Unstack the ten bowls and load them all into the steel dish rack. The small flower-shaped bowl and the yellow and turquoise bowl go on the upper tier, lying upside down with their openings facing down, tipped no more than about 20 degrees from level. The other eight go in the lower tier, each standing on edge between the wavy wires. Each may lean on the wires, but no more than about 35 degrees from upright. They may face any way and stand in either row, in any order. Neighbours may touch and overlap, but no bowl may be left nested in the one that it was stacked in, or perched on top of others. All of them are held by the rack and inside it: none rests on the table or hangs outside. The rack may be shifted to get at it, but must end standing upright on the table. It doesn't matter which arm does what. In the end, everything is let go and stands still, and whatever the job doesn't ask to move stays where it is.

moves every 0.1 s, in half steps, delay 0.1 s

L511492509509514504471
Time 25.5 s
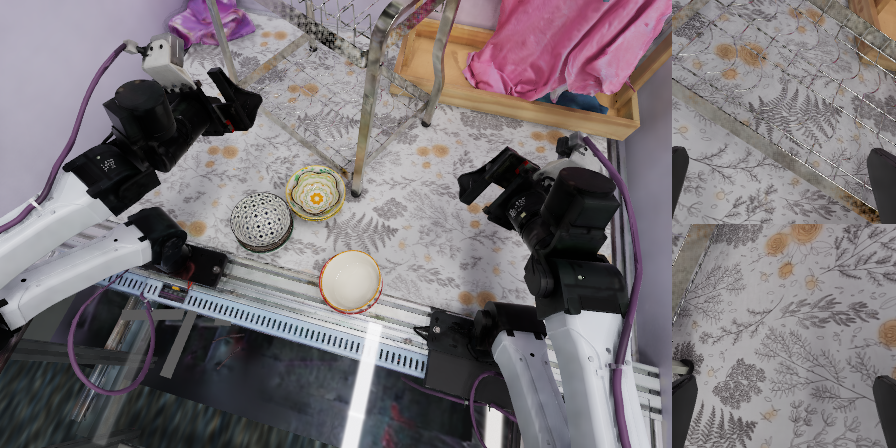C566 R564633327499544590587544479092 L456623365534518592589461474092

L523486516519528507471
L531482523523536508480
L537474521527538509500
L526478534532540512486
L506484552536538517486
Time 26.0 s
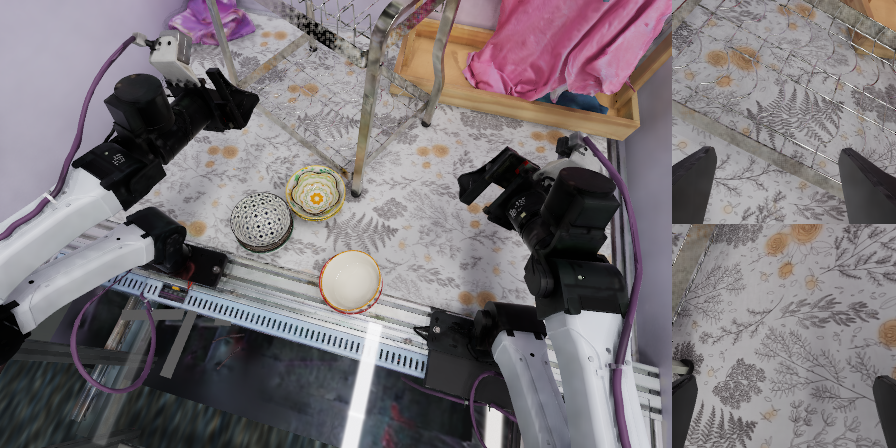C566 R564633327499544590587544479092 L458624369544516588587467463062

L494488555533530516489
L488490555534530520500
L489482551538534519500
L478480556541532522500
L466492559537528521500
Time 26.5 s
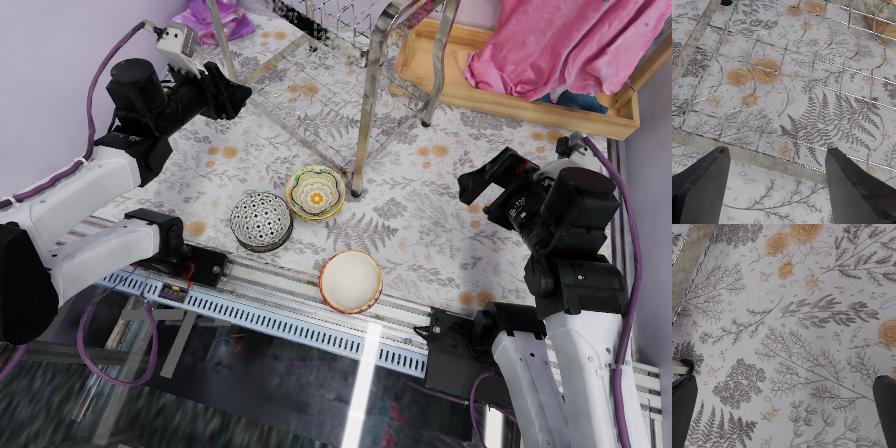C566 R564633327499544590587544479092 L452630381552515584585480451049

L469498552534528520500
L469498552532526518500
L478484541531522516500
L477484546528520513500
L474482555528518513500
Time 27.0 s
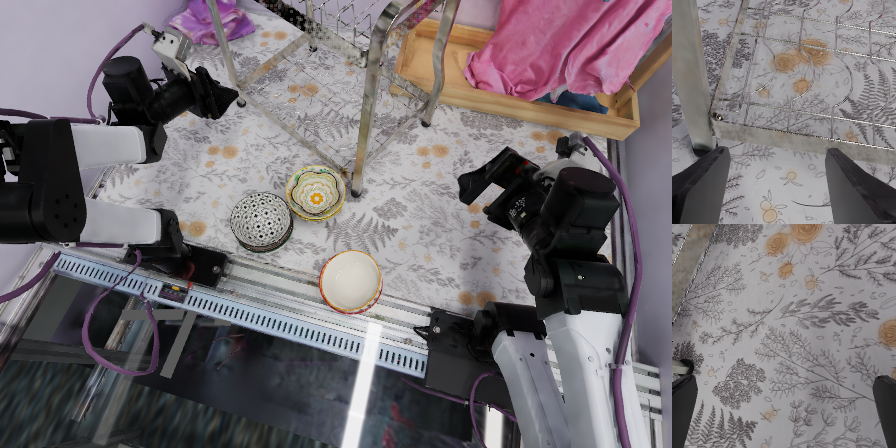C566 R564633327499544590587544479092 L443641390559518579581488442049

L464490564526514512500
L466496557522510511500
L485488550521512509500
L496480547521512507500
L502480547519510507500
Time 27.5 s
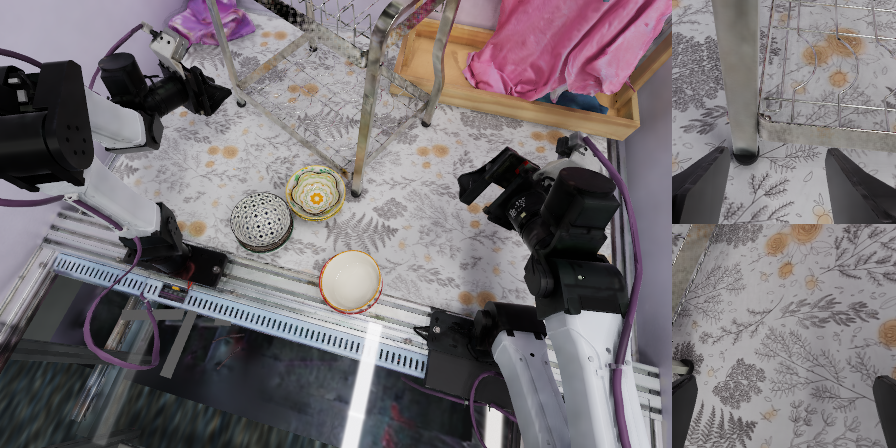C566 R564633327499544590587544479092 L438647398562518576578493438049

L503482543516508506500
L502482537514506505500
L501482535514506505500
L501482533514506505500
L502482531513506503500
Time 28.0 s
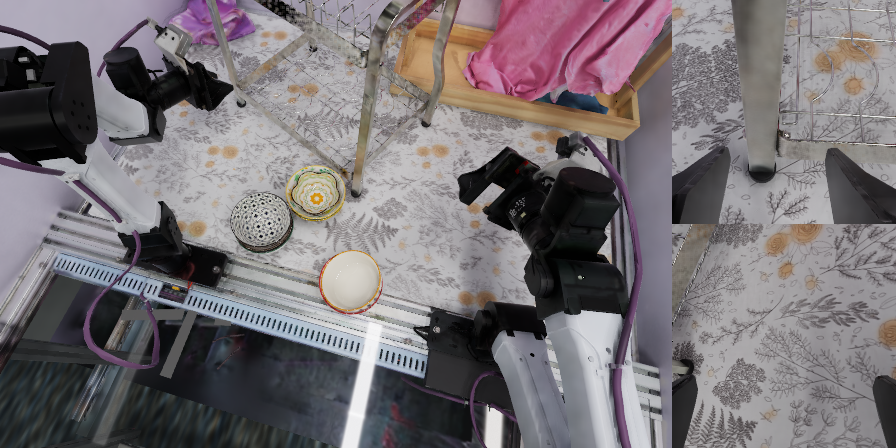C566 R564633327499544590587544479092 L438649403564517575577495436049

L502482531511506503500
L503480526511506503500
L502476524513504503500
L503478518511504503500
L504478515511504503500
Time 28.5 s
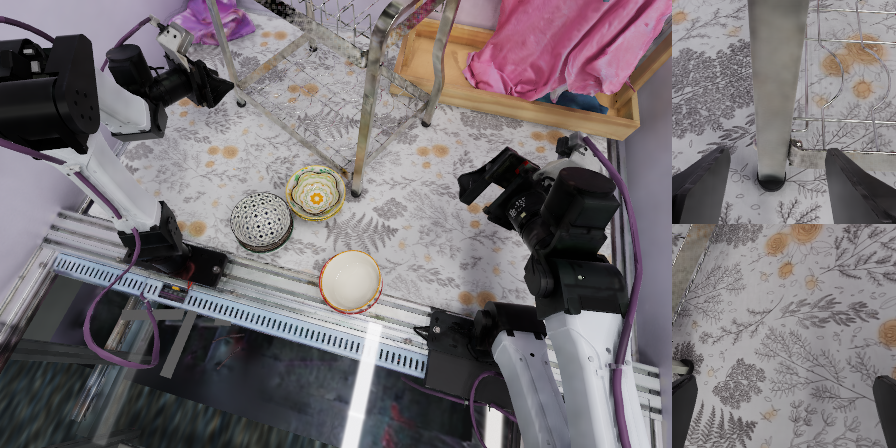C566 R564633327499544590587544479092 L438650406564517575576495436049

L504478514511504503500
L504478514511504503500
L504480514509504502500
L503486510506502500500
L503494503
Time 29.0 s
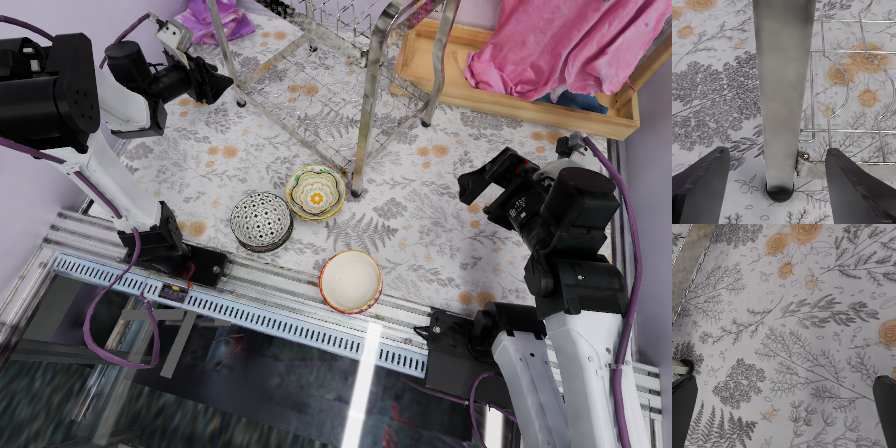C566 R564633327499544590587544479092 L438647407565515575576499435049

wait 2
L501504498
L499504498
L499504498
L499504498
L499504498
hold
L499504498
hold
L505504509
L512504520498496501500
L529504531500498500500
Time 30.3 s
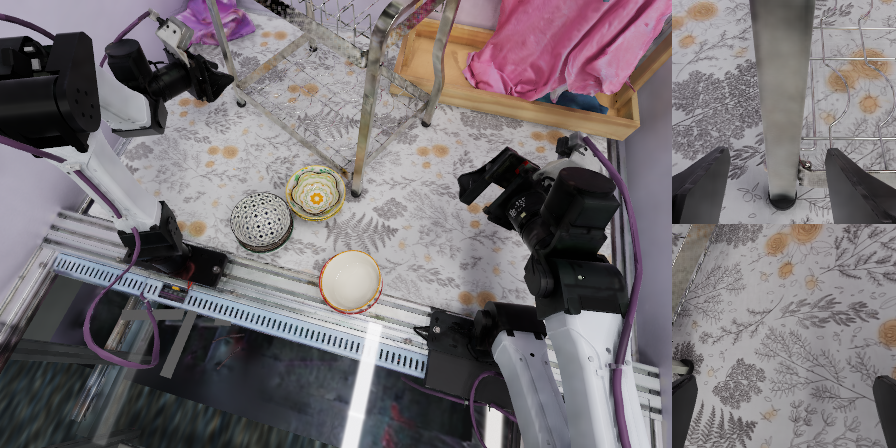C566 R564633327499545590587544479092 L439647408566514574575499434049

L541498543502500499500
L527490538504498499460
L510486528504496499460
L495482518504494499461
L500484508503498497480
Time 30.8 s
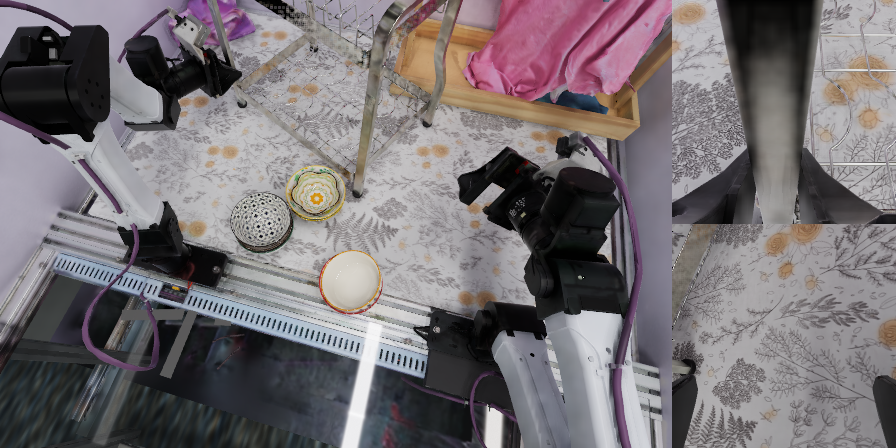C566 R564633327499545590587544479092 L444650412566516574575499434020

L500484508503498497480
L500484508503498497480
L500484508
L500484508
L502482506
L501482504503494497490
L505482496503492497490
L509482489503492497490
L511482480503488497490
L511482472503486497490
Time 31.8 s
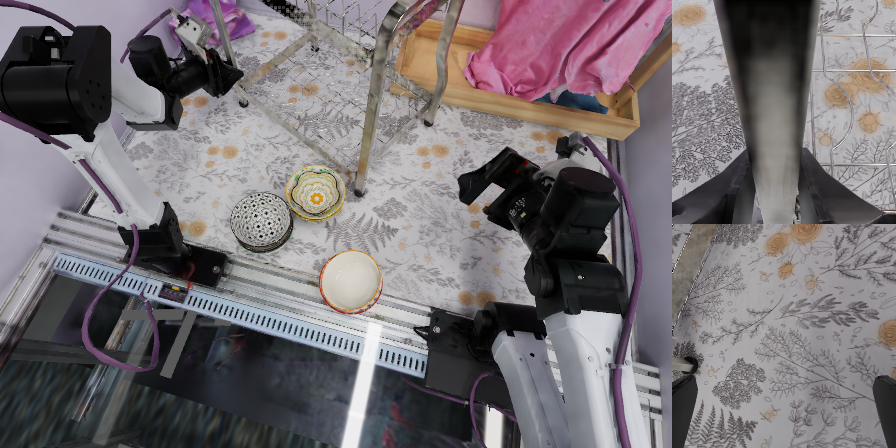C566 R564633327499545590587544479092 L445650412565516575576500435020

L514484461503484495490
L517484456503482495490
L522486451500482494490
L525486448500484494490
L529488448500488494490
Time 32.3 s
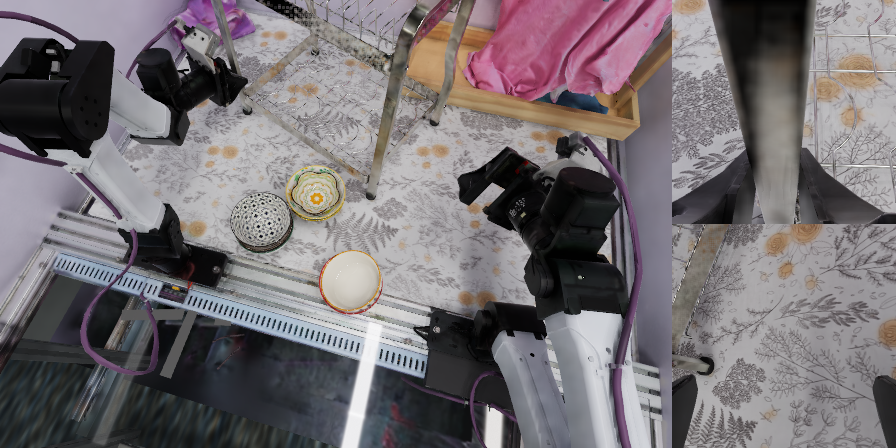C566 R564633327499545590587544479092 L448650406558517580581501441020

L528488451500490494490
L525488456502492493490
L522488459502494493490
L522488461502496493490
L524488460502500493490
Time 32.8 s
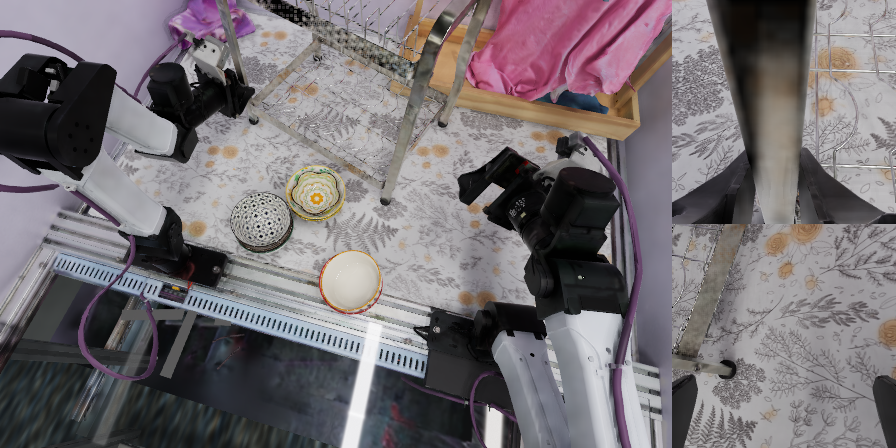C566 R564633327499545590587544479092 L452650399553517583585501447020

L520488468502502493490
L516488475502504493490
L512488482502504493530
L510488483503504495530
L510488483503506495528
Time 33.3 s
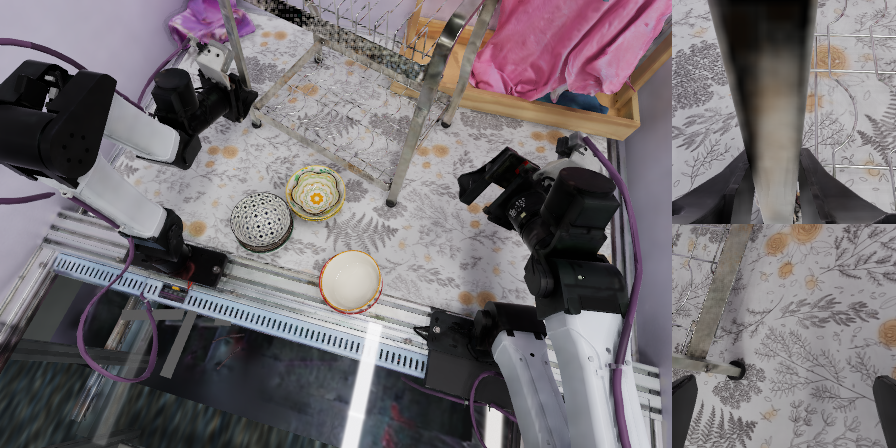C566 R564633327499545590587544479092 L454649396552516584585499448034

L502498485
L496508486
L495516489
L494514493
L489510489
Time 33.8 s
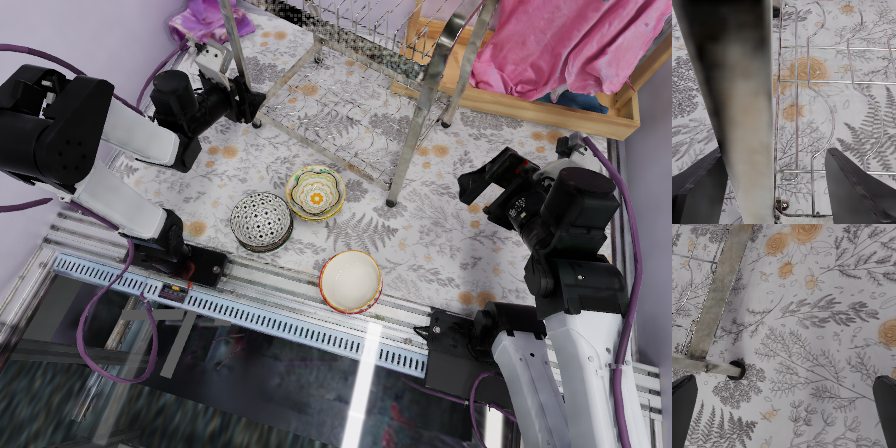C566 R564633327499545590587544479092 L456647394554514583584498446049

L485510481497502505500
L481506476
L480500481
L481504482497498505500
L483512484495498505500
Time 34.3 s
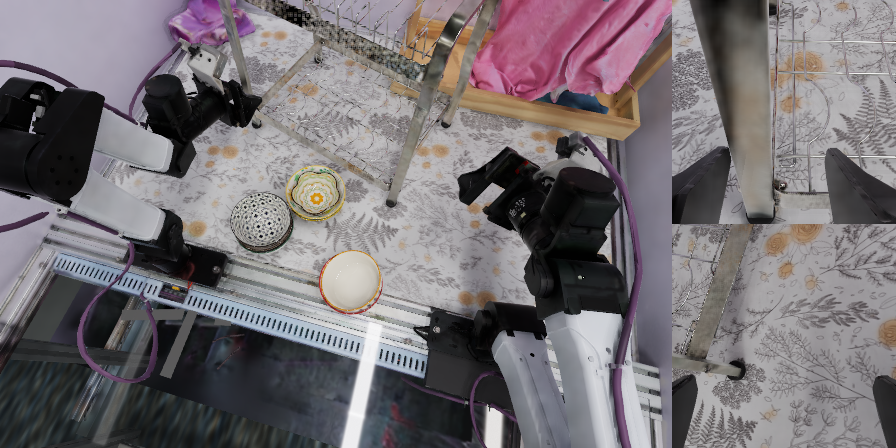C566 R564633327499545590587544479092 L454646391555512583583498445049

L483516484495498505500
L481516484495498505500
L482516486495498504500
L487514491495498504500
L490516494495498504500
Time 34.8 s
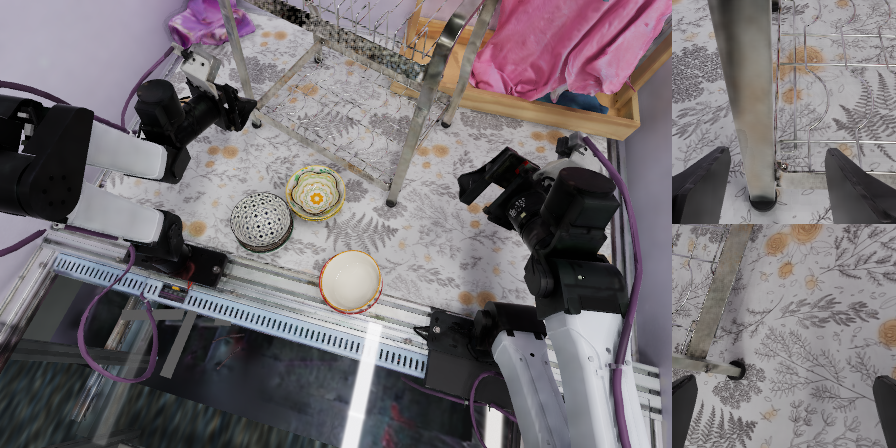C566 R564633327499545590587544479092 L452645388555512583584499445049

L493518498495498504500
L493518498493498504500
L494516500495498504500
L494514500495498505500
L494512502
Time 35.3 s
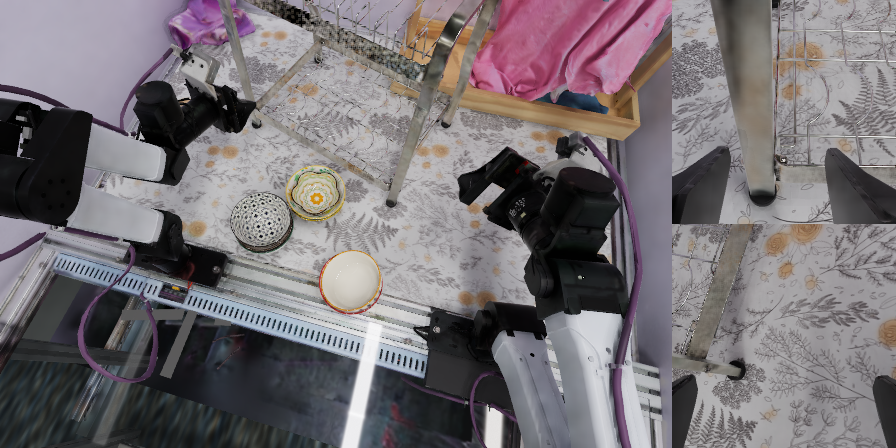C566 R564633327499545590587544479092 L452646387555513583584498445049

L494510502
L497504503
L497500503
hold
L499496502
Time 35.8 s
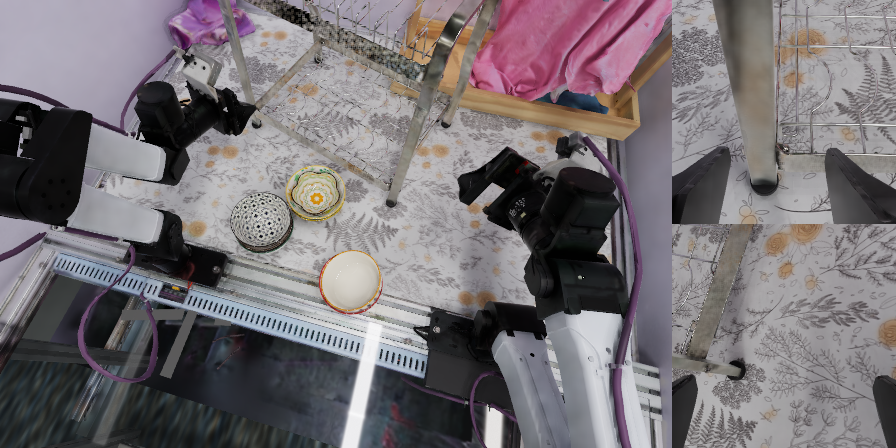C566 R564633327499545590587544479092 L451648387554516583584499445049

L501494502
L501494502
L501494502
L501496502
L501496502
L501496502
L501496502
R518502503496494485460 L501496502
R535506505490488470460 L501496502
R559504511484486457460 L501496502
R581494515482486451471 L501496502
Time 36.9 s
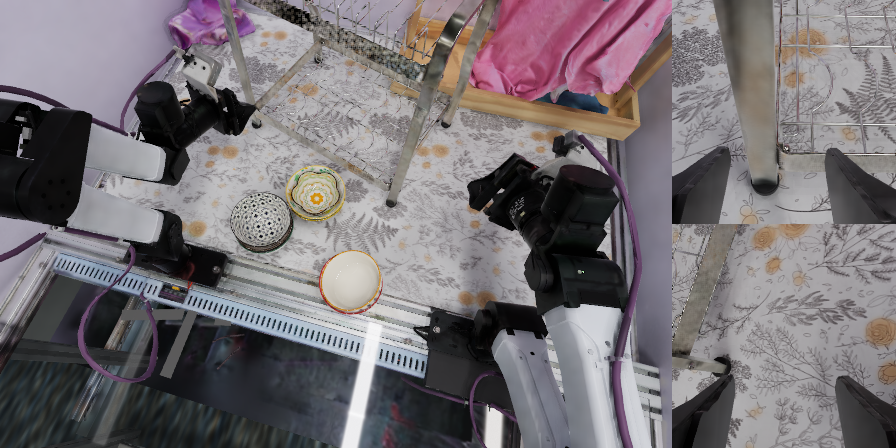C566 R567636327501549587590537479051 L451648387554516583584499445049

R562480514491486459476 L501496502
R564478516491484459488 L501496502
R568480513491484459500 L501496502
R570476514492488463500 L501496502
R579472518492492463500
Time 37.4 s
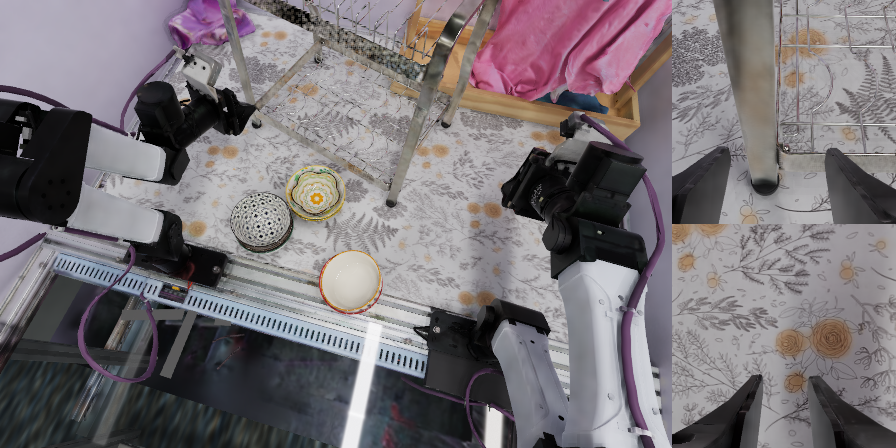C566 R580637329510558581597513478025 L451648387554516583584499445049

R579468518492490463500 L501496502
R584462520494492462500 L501496502
R571460516498494469500 L501496502
R553480519499494475500 L501496502
R543494519499494482500
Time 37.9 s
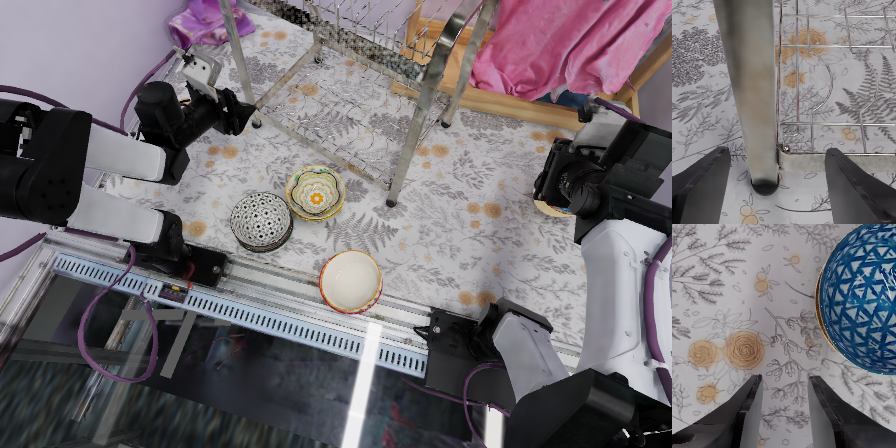C566 R594637331519563575598495480025 L451648387554516583584499445049

R540500524500496485500
R542500524501498487500
R537494523505500486500
R532486520507500488500
R532484520507500488500
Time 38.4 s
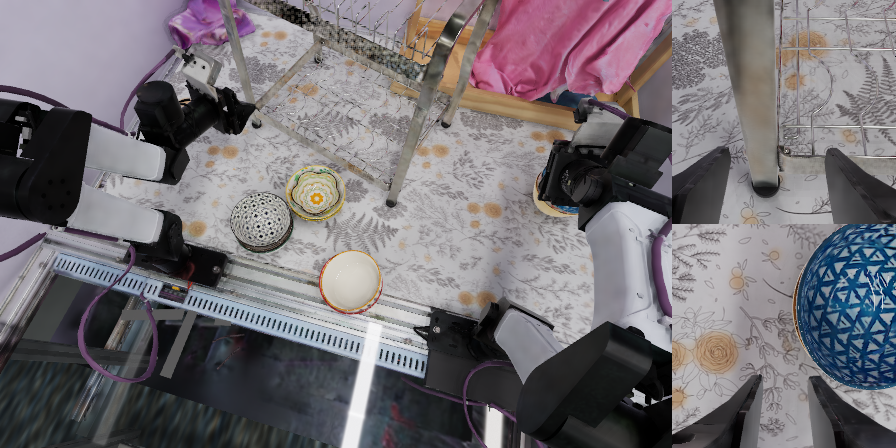C566 R598642333519567572598490483025 L451647387554515583584499445049

R531488516505502488500
R531492516504502491500
R531490514506502490500
R526484513506502490500
R524480512508502490500
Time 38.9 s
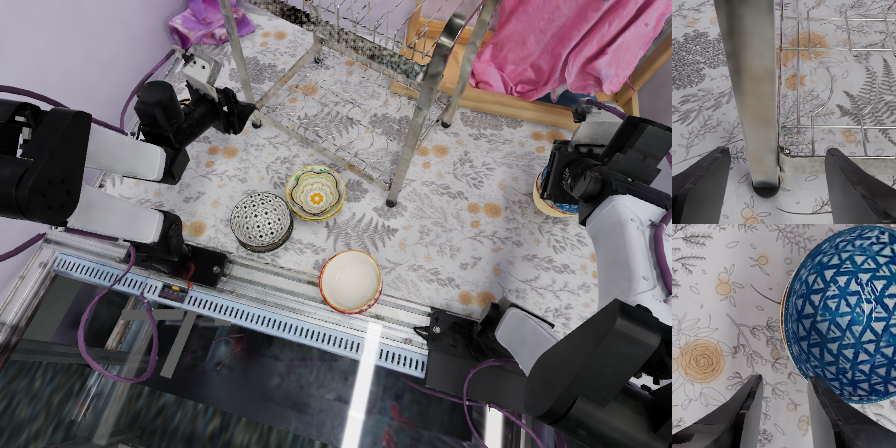C566 R600644335520568571598488483025 L451647387554515583584499445049

R520478511508502492500
R517478510508502492500
R517480508507502494500
R515480508507502494500
R514482506507502494500
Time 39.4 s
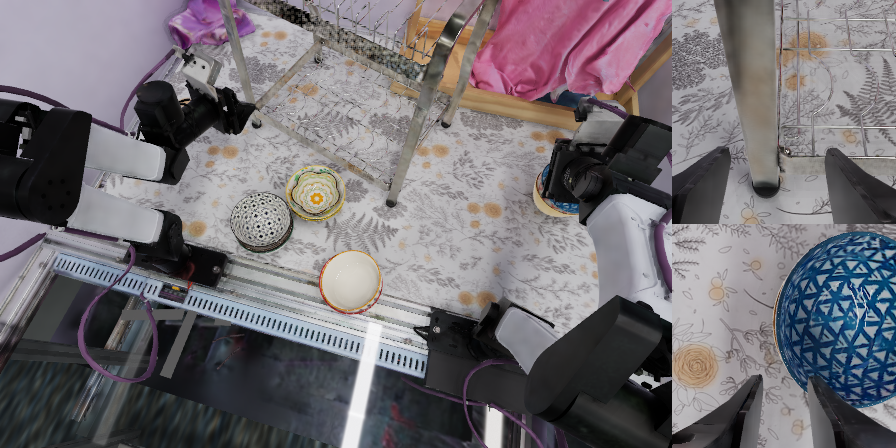C566 R601644335522567571598487482025 L451647387554515583584499445049

R510484508505500495500
R508486506
R505488505
R503492503
hold
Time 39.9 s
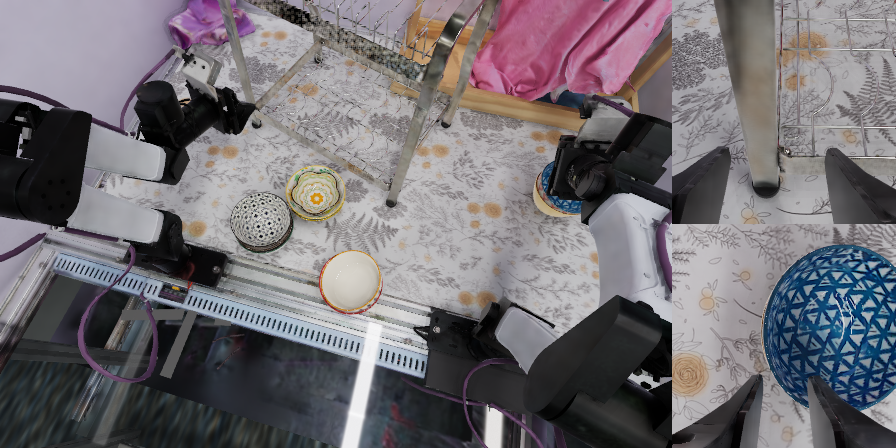C566 R603642336524565572597485482025 L451647387554515583584499445049

hold
hold
R499504521506502498500
R501504543510502497500
R496526547506500498500
R486546539501500504500
